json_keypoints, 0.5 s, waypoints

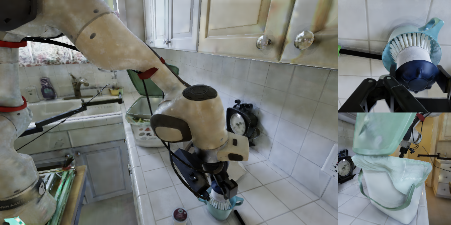R 600 -189 100, 31 3 -95, -8 100 1, 59. Camera 333 -498 520, 28 88 -40, 95 -30 0
{"arm": {"points": [562.5, -192.8, 213.7, 602.7, -228.7, 99.4, 596.3, -149.6, 99.8]}}

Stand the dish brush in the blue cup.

{"arm": {"points": [566.4, -194.8, 194.5, 605.4, -214.3, 80.4, 601.5, -169.1, 80.4]}}
